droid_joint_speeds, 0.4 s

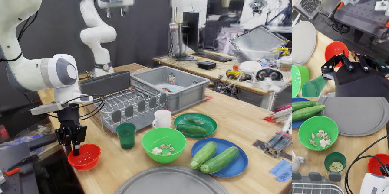R joints 1 21 18 -148 -41 137 26, 310 60 48, -22 -46 -86, -53 80 -29, 30. Camera 238 -529 493, 51 75 -42, 81 -58 -5

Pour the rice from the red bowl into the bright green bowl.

[-0.03, -0.41, 0.21, -0.06, 0.42, -0.25, -0.29, 0.64]
